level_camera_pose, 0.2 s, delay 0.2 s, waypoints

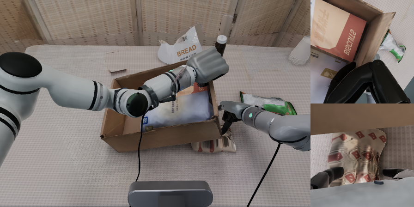R 201 680 389, -57 78 -27, -5 29 95, 60, tips -5 96 125, -16 143 142, -19 80 84, -35 83 78, -48 85 62. L 159 510 456, 34 94 2, 87 -32 37, 14, tips 24 98 112, 48 111 132, 34 80 72, 52 83 65, 65 78 56. Camera 713, -2 81 59, 100 3 0
R550670347443578473495529595060t500500500i500500500m500500500r500500500l500500500 L540627364534594502587468537014t500500500i500500500m500500500r500500500l500500500

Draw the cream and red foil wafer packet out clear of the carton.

R550671347443578473495529595057t500499501 L540627364532595502588469537000
